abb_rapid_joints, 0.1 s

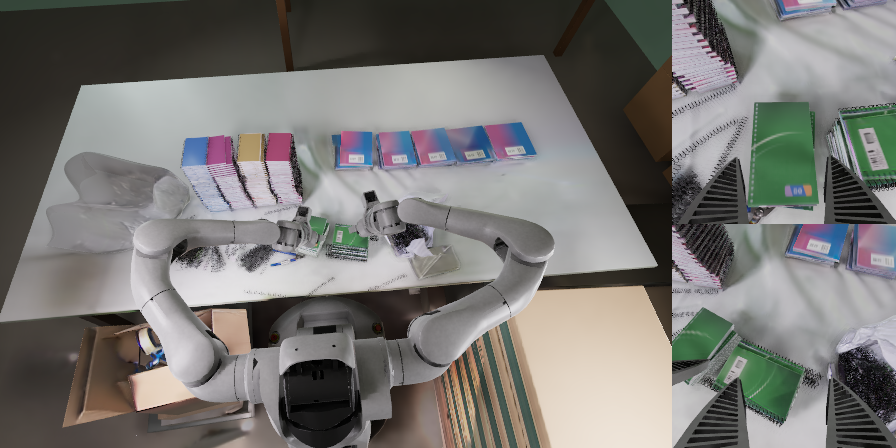R joints 37 -68 -118 -130 139 -29 -57, 499 -173 179, 41 8 -91, 20 -98 0, 96. L joints -27 38 121 -116 -134 11 52, 527 22 97, 44 -16 -89, -32 -95 1, 96. Camera -99 -31 1310, 48 -3 -88, -9 -100 -1
T_ROB_R: MoveAbsJ [37.3,-67.7,-117.7,-129.6,139.0,-29.0,-57.2], vmax, fine, tool0;
T_ROB_R: g_MoveTo 95.7;
T_ROB_L: MoveAbsJ [-27.2,37.6,121.0,-116.3,-134.4,10.7,51.9], vmax, fine, tool0;
T_ROB_L: g_MoveTo 96.0;

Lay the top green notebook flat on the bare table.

T_ROB_R: g_MoveTo 95.9;
T_ROB_L: MoveAbsJ [-27.8,37.3,121.5,-116.4,-134.5,10.2,51.7], vmax, fine, tool0;
